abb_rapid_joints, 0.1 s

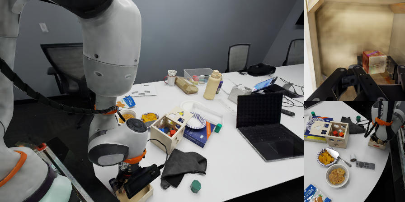R joints -25 30 -4 -164 6 180 -111, 190 -139 28, -24 7 -97, -93 26 25, 43. Camera 78 -348 644, 67 45 -59, 58 -82 2
MoveAbsJ [-24.7,29.8,-4.5,-164.5,6.4,180.3,-110.7], vmax, fine, tool0;
g_MoveTo 43.1;

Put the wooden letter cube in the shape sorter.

g_MoveTo 39.1;
